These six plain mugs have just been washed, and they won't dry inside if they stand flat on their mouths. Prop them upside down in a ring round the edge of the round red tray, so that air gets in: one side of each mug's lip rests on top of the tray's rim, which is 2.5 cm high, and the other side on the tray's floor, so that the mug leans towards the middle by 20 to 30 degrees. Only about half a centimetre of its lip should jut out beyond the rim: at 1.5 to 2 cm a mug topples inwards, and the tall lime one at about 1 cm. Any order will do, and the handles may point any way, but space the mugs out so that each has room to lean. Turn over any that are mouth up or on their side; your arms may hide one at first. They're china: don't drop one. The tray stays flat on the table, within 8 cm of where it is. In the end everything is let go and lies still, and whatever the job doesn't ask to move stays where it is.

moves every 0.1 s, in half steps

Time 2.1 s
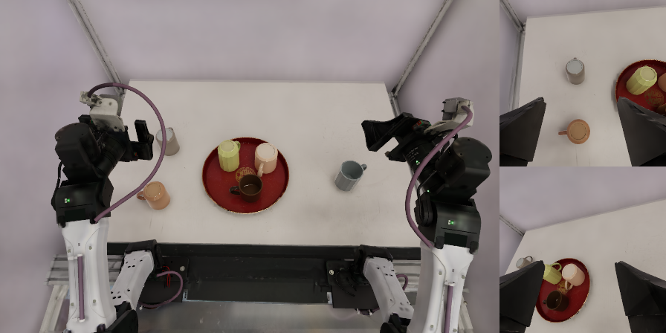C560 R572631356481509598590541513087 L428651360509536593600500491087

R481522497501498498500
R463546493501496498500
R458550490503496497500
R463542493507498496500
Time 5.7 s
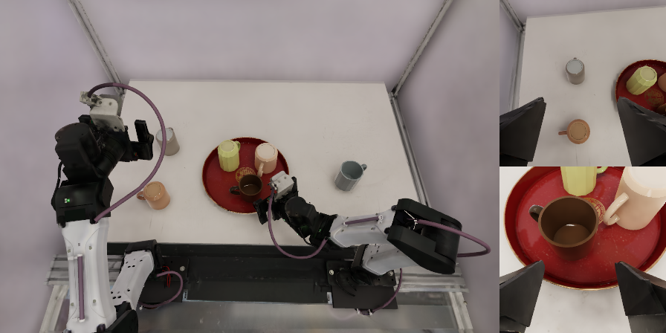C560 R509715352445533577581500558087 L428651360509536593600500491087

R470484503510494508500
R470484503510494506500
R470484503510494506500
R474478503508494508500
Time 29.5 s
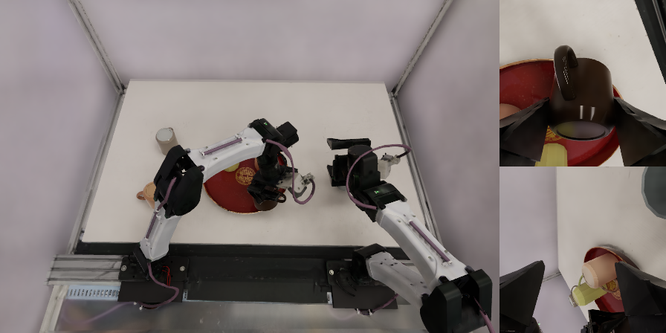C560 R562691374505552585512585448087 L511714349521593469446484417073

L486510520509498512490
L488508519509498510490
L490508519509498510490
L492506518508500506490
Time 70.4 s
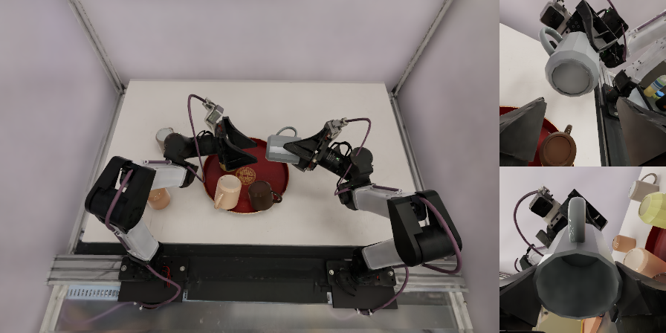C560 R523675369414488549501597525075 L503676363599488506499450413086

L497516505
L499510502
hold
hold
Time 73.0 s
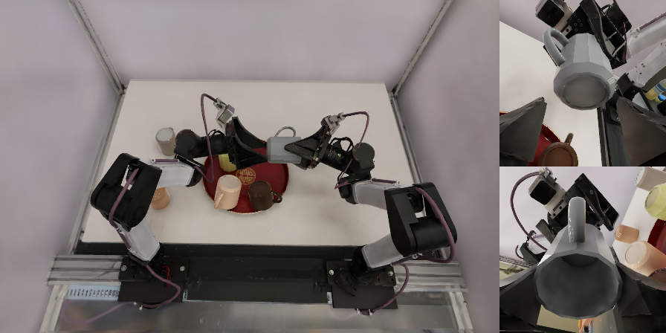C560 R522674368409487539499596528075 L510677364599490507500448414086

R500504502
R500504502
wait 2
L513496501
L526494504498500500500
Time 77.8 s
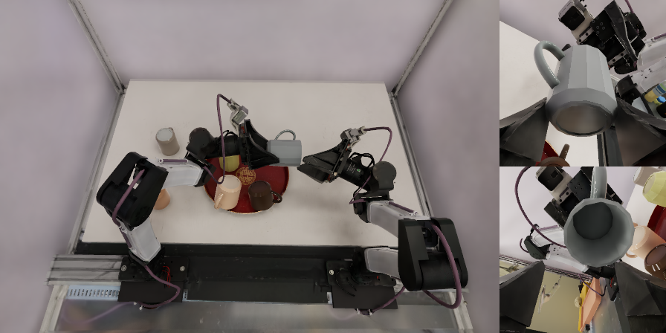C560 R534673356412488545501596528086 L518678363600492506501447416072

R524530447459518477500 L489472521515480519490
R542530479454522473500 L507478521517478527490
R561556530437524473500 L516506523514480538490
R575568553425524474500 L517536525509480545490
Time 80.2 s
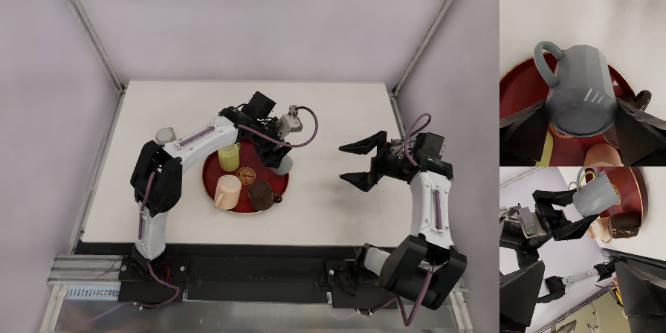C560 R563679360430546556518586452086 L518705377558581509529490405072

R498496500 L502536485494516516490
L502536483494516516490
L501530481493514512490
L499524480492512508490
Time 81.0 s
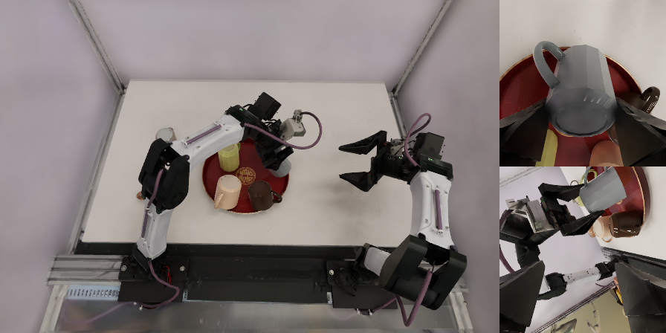C560 R563679360430545556518586453086 L518708377553585507525492404072

L502514483492508502490
L502510485494506501490
L503506487494506500490
L504502491
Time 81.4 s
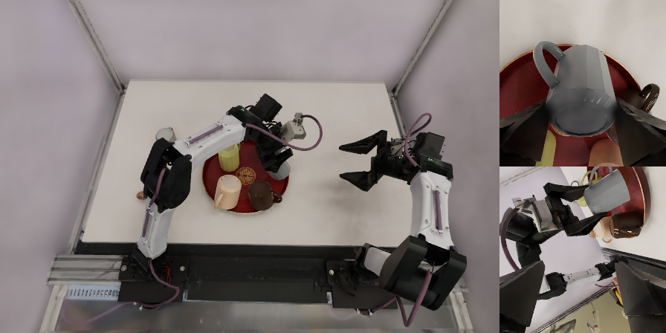C560 R563679360430544556518587454086 L518710375552586503523490403072

L505498495
L504496499
L502496500
hold
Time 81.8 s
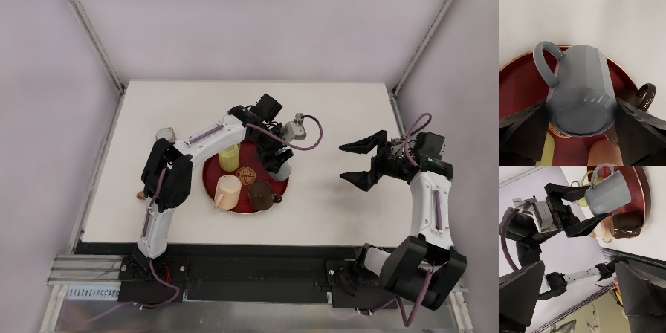C560 R563679360430544556518587453086 L518710375552585502522489403072

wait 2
L500512502
L500522500502498501490
L500528500
L500534500
L498538499
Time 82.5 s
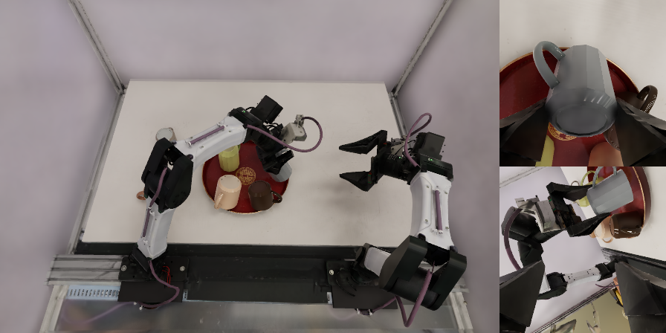C560 R563679360430544556518587453086 L519711375553585502521489403072

L496536501
L497538503
L496536501
L497528503
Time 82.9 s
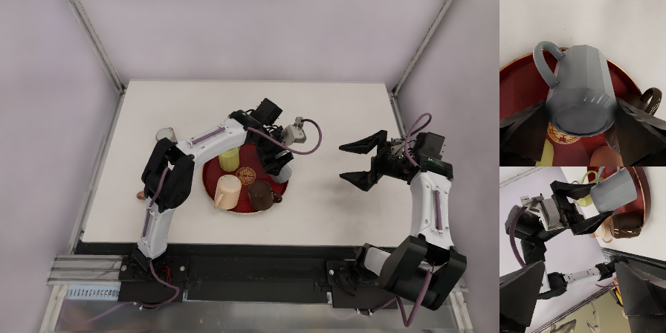C560 R563679360430544556518587453086 L519714375553585502521489403072

L498522500
L498520500
L498520500
L497520503
L497520503
L497518503
L497518503
L495516503
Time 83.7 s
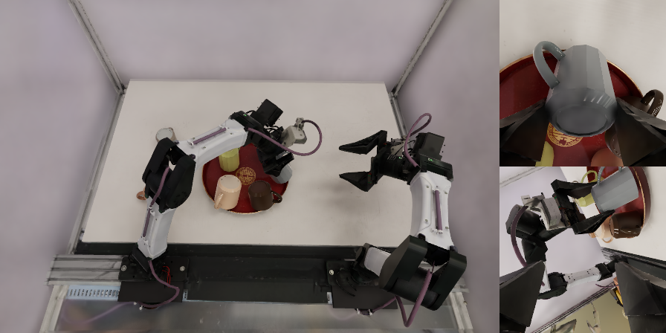C560 R563679360430545556518587453086 L519715375553585502521490403072

L494516501
L494512501
L496506501
hold
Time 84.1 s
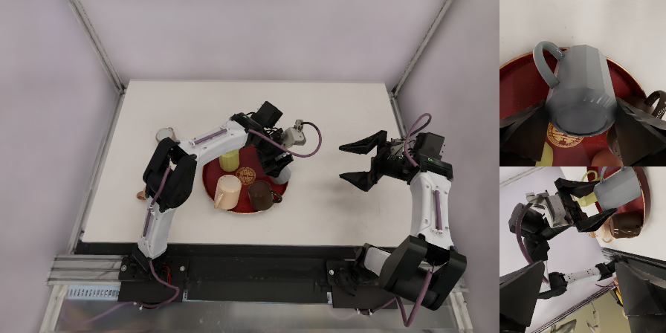C560 R563679360430545556518587453086 L519716375552585503522490403072

hold
hold
hold
L500498498500502500515
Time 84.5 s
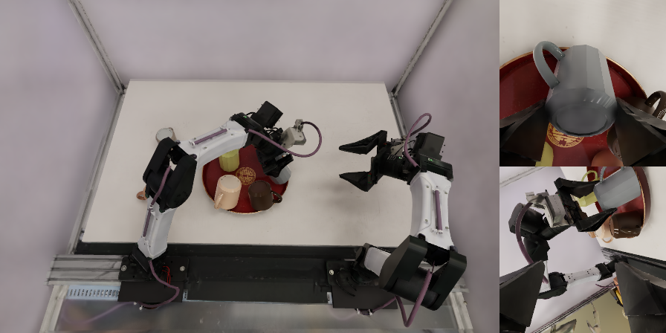C560 R563679360430545556518587453086 L519716375552585503522490403072

L500498498500502500515
L500498498500502500514
L497500497
L497500495
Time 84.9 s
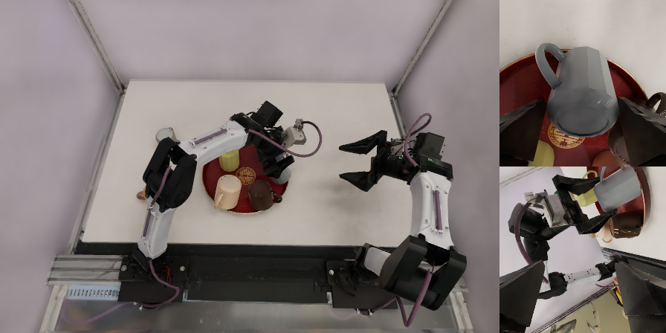C560 R563679360430545556518587453086 L519716376552585504522491403086

L497500495
L497500495
L486460502500500498500
L477418506501500496500
L464398511500490500500
L456384515501482504500
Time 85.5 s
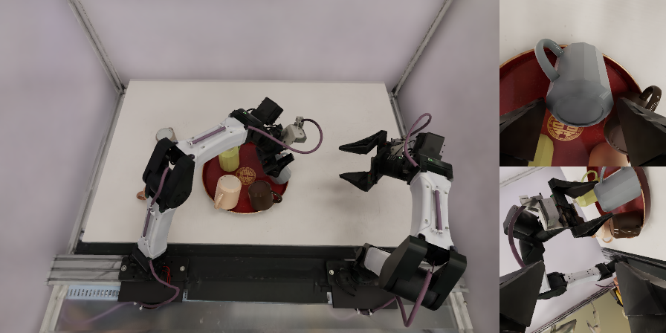C560 R563679360430545556518587453086 L518711375551586503522490403086

L444398514496468509500
L435422510490458517500
L428450510485450522500
L423462513484446525500
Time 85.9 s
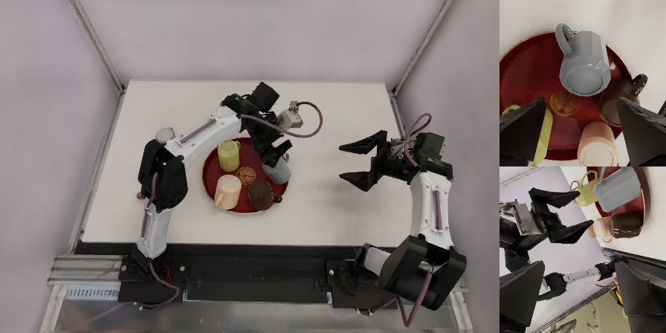C560 R563679360430545556518587453086 L514701376548588507534489407086

L415468522484442525500
L410472527484442525500
L407474532486440524500
L405478532486442526500
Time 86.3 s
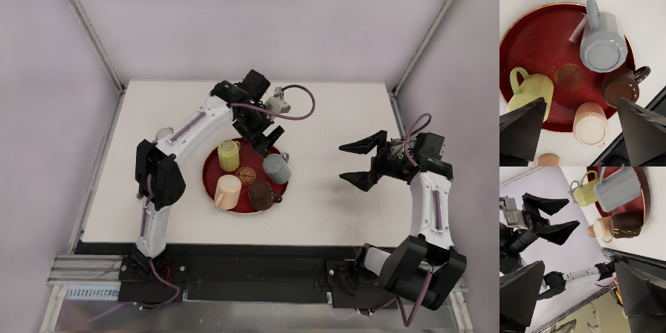C560 R563679360430545556518587453086 L503693380537592513559488420086

L407492532484442527500
L406504530482442527500
L409520525482442527500
L411528523484442527500
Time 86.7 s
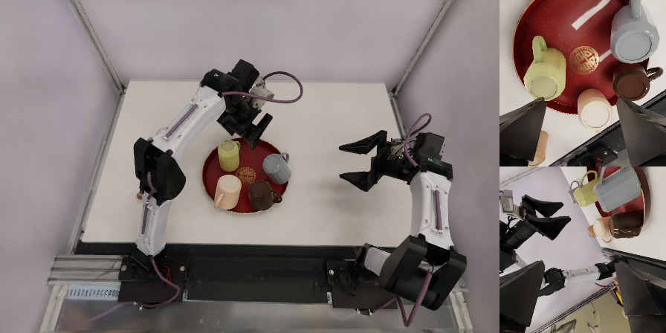C560 R563679360430545556518587453086 L494691383527595515575489435086

L422538520488446526500
L435542521491452523500
L445546518493460520500
L452550514490466519500
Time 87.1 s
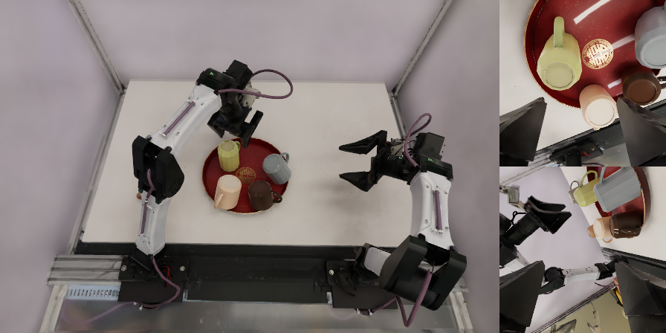C560 R563679360430545556518587453086 L487694385516598515588493453086

L458546515494470516500
L465542515495472514500
L468540510495474514500
L470536512497476511500
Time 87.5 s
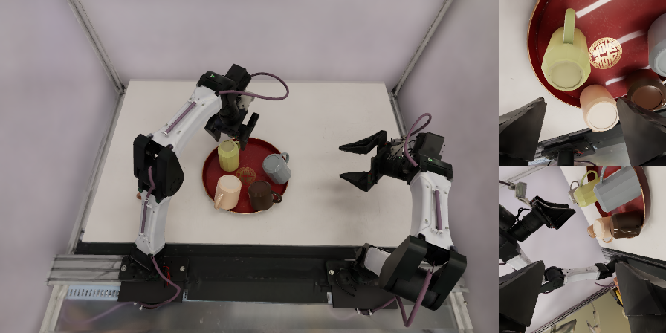C560 R563679360430545556518587453086 L484697385511598514592496461086

L470534514497478511500
L468534512497478511500
L470528514499480511500
L474526513499484511500
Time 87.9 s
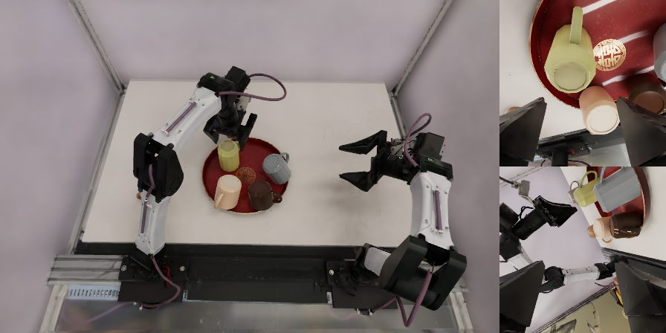C560 R563679360430545556518587453086 L483699385508599514594497467086

L478522512498488509500
L480520511500490508500
L480520511500490508500
L480520511500492508500
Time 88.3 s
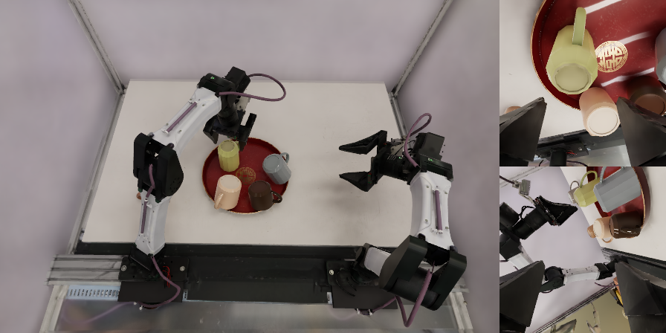C560 R563679360430545556518587453086 L482700386506599514595498469086

L482516509498492507500
L485512508497494505500
L492508502
hold
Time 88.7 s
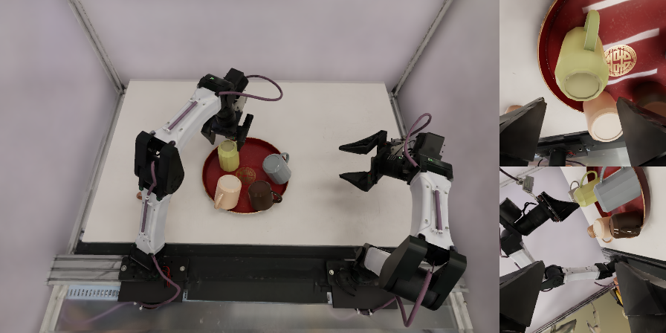C560 R563679360430545556518587453086 L480703387503599513596501472086

L501494498
L501494496
L501494496
L501494496
L501494496
L501494498
L501494498
L501494498
L502494500
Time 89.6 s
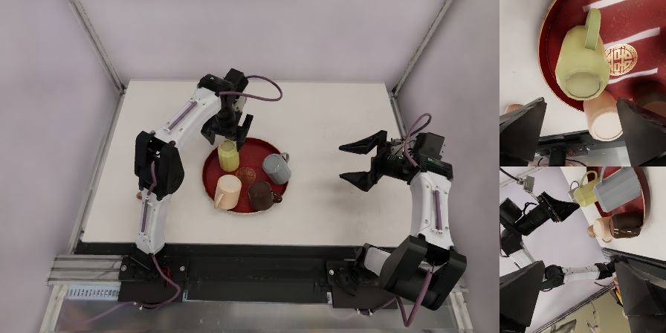C560 R563679360430545556518587453086 L480703387503599513596501473086

L502494500
L502494501
L502494501
L502494501
L502494501
L502494501
L502496501
L500496502
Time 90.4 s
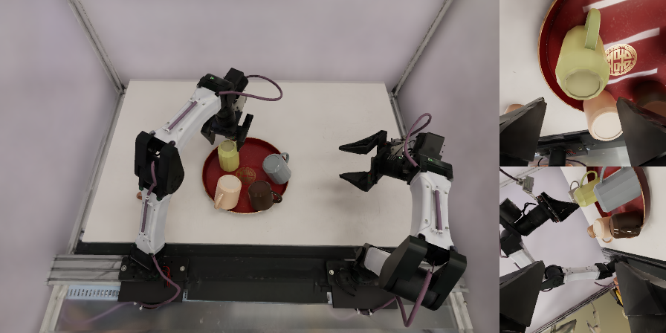C560 R563679360430545556518587453086 L480702387503599513596501473086

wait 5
L505518503504500501500
L508538508
L507554511
L505562511
L505566513
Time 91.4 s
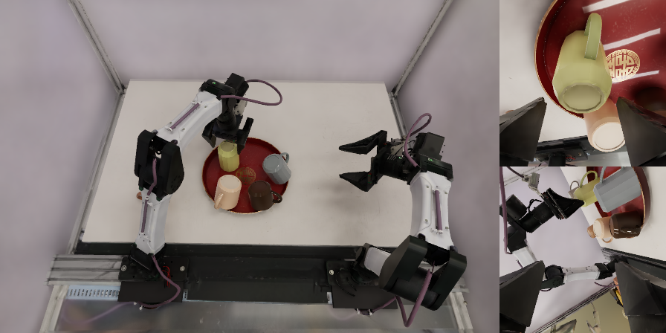C560 R563679360430545556518587453086 L480708387503599513596501473086

L505568513
L503560514
L503552514
L503538512
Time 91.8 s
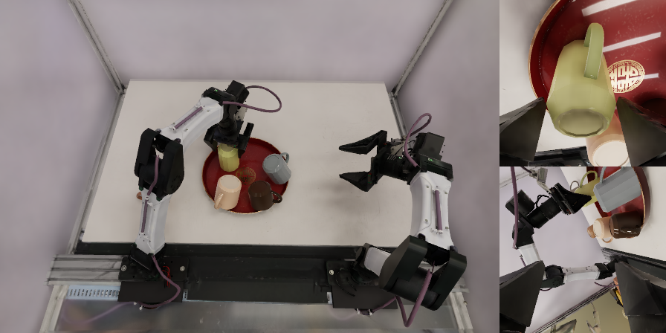C560 R563679360430545556518587453086 L481715388503599513596501473086

L502530510
L499524504502500501460
L499522502501500504460
L496522501499500504466
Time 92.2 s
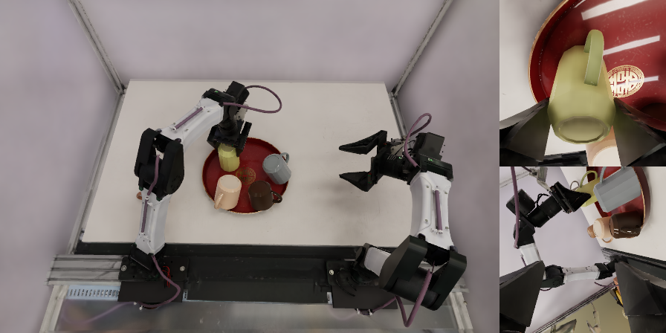C560 R563679360430545556518587453086 L481716389504599515596500473068

L498522499499500502474
L498522499499500502474
L498522499499500502474
L507474502504500501490
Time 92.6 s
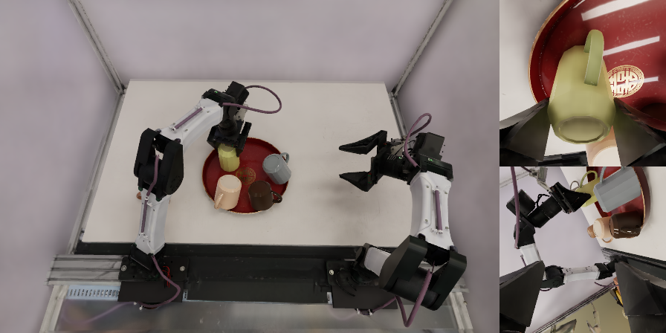C560 R563679360430545556518587453086 L481716389504599516596500473068

L516424504510500498490
L544416510519500493490
L572412515529500484490
L584430514532500481490
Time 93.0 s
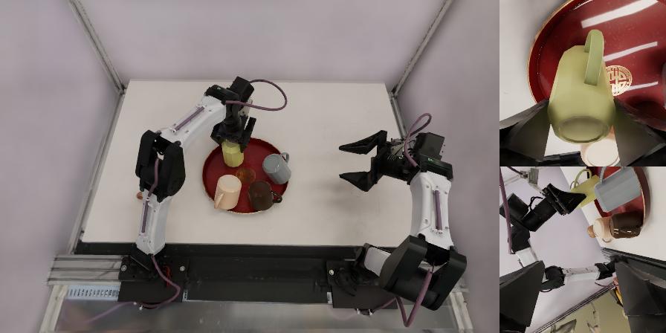C560 R563679360430545556518587453086 L486710390506598521596501471068

L590442514534498479490
L586440523535496477490
L575440528535494477490
L565438529533494477490
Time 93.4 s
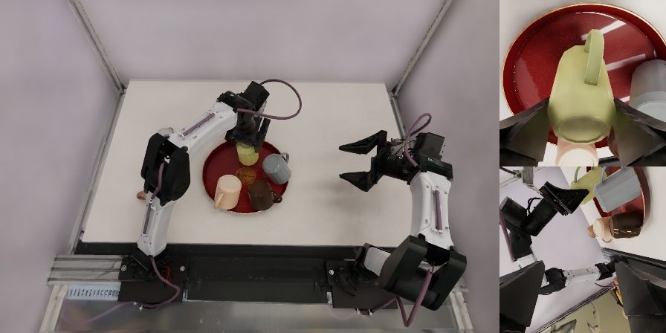C560 R563679360430545556518587453086 L498710390511595530595498470068

L550440527530494480490
L540446527528494481490
L534452527526496479490
L530454528526496479490
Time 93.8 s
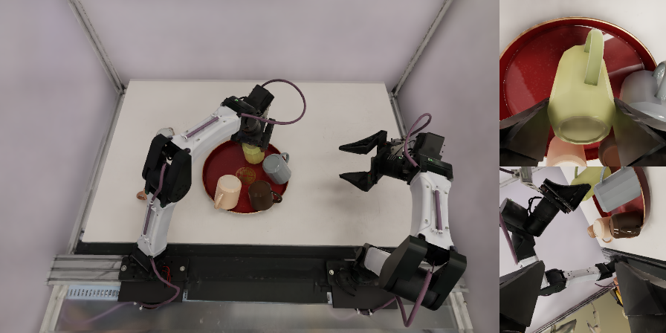C560 R563679360430545556518587453086 L502712391514593535595496471068

L530452528526496479490
L532448529527496477490
L534444529527496477490
L536442530529498476490
